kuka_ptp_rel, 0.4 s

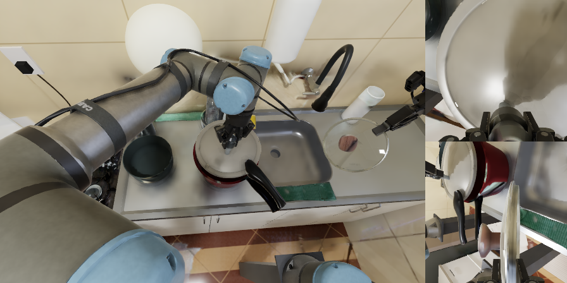R joints -121 -108 -81 -119 119 -57, 389 -554 367, -18 69 -70, 17 -68 -71, 18. L joints -121 -114 -82 -89 90 -47, 427 -102 268, -19 13 -97, 27 -95 -17, 37. Camera 88 4 862, 51 -7 -86, -8 -100 3

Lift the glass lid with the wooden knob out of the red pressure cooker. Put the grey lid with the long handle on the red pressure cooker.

R: GRIP(0.1)
L: PTP_REL {A1 0.10, A2 -0.09, A3 -0.69, A4 0.68, A5 -0.03, A6 0.17}
L: GRIP(0.0)
